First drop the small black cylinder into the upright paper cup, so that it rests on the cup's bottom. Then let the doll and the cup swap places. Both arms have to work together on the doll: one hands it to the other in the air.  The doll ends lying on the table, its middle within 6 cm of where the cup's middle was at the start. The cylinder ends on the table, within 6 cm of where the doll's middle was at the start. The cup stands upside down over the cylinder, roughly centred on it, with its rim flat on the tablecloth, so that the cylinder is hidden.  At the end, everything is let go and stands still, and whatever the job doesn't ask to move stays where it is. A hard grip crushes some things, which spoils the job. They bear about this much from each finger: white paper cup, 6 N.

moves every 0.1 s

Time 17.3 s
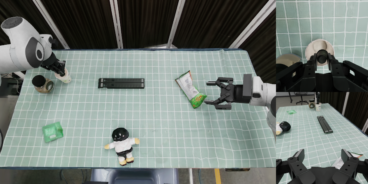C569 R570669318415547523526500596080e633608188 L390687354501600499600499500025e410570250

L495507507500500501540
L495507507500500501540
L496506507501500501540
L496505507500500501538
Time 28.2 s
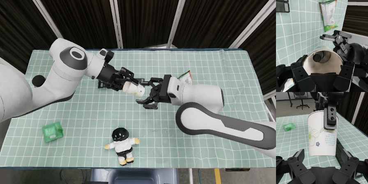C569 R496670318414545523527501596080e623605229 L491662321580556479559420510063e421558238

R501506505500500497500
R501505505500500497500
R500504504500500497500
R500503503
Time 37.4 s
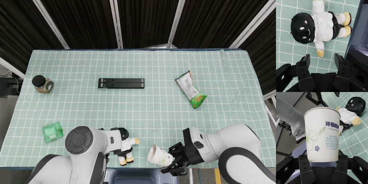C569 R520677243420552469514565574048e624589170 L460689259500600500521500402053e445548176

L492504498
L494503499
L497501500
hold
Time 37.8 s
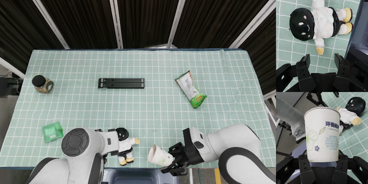C569 R520677243420552469514565574048e624589170 L458690259500600500521500402053e446548176

hold
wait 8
L502510502
L503521504
L504532504
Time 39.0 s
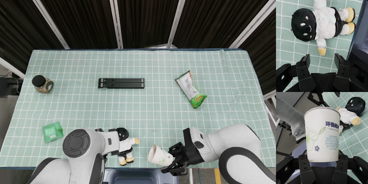C569 R520677243420552469514565574048e624589170 L458691260500600503520503402053e446547179

L504539501
L505540499496499499500
L507538498496498499500
L509528498496498498500
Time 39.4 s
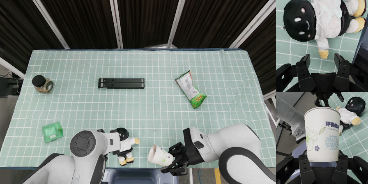C569 R520677243420552469514566574048e624589170 L457701261497600502519503402053e445546197

L511517499497498496500
L510509499498498496460
L508504499499499498460
L505502499499499499460
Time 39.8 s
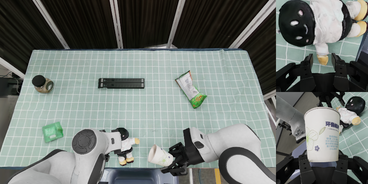C569 R520677243421552469515566574048e624589170 L459704261500600501520501402035e442546206

L503502499499499500460
L502502499499499500469
L502502499499499500478
L502502499499499499485
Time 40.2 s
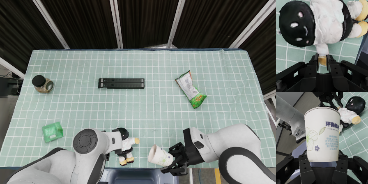C569 R520677243421552469515566574048e624589170 L459704261500600500521501402015e441546206

L502501498499500499485
L502501499500500499485
L502501499
L502501499
hold
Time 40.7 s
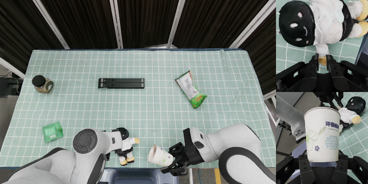C569 R520677243421552469514566574048e624589170 L459704261500600500521500402015e441546207

hold
L500486498500502500490
L500471499500503500490
L495458501500506501490
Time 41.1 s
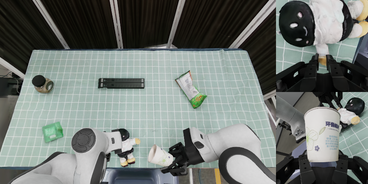C569 R520677243421552469514565574048e624589170 L460703259503600497521497402015e442546203

L490445508502507503490
L487452512504506503490
L488463511505504503490
L490476506504502502490
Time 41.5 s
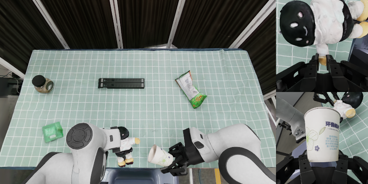C569 R520677243421552469514565574048e624589171 L459694261501600498517498402014e446546186

L492486501502502501490
L493491499
L493492499
L493493500
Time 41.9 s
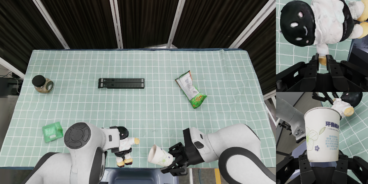C569 R520677243421552469514565574048e624589171 L459691261501600498516498401014e446547182

L494494500
L496495500
L498497500
hold
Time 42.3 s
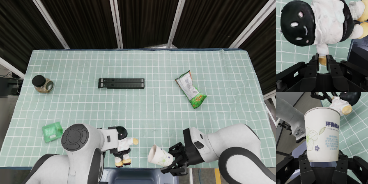C569 R520677243421552469514565574048e624589171 L457690261500600500515500401014e447547179

hold
L501502500
L501502500
L501502500
L501502500
L501502500
L501502500
L501502500
L501502500
L501501500
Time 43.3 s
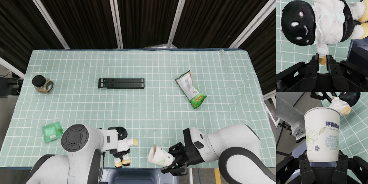C569 R520678243421552469514565574048e624589171 L457690261500600500515500401014e447547178

R488507501498499500500 L492490506500501500490
R477514501496499500500 L484479511501502500490
R466521502494498499500 L473471517501504500490
R461524502493498498500 L466465521501505501490
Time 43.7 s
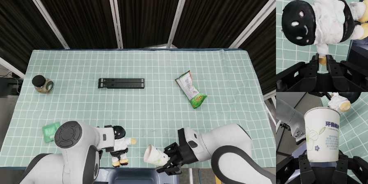C569 R514681243420550467513568573048e626590181 L454687263502600499514498401014e446548176

R460526502492498497500 L460464523502506502490
R462526503491498497500e505516579 L459464523501506503490
R466529503491499498500e502522574 L459465522501506503490
R470531504491499498500 L459466522501506503490
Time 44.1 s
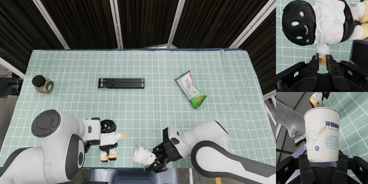C569 R505689242423550461512572569048e627592202 L444680268502600500510499401014e447549173

R478535504491500499500 L459466522501506502490
R484537504491500500500 L459466521500506502490
R486525501487505497500 L459466520500506502490
R486511499483510495500 L459466520500506503490
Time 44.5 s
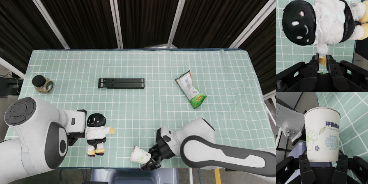C569 R501701242425550456516578561048e624596219 L432671275502600501505501400013e448549174

R483499497480513492500e500511511 L460466520499506503490
R482493496478515491500 L460467520499505503490
R481491496476516490500 L471475515499504502490
R479491496476517490500 L481483509499503502490
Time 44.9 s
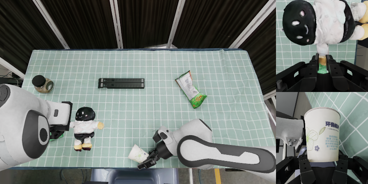C569 R498702242425549456531586542048e623597223 L422663280502600502502502400013e448548175

R479492496476516489500 L491492504498503502490
R479493496476516488500 L495496501498502502490
R481492497476515487500 L496496501498502502490
R482490498476515486500 L496496502498502502490
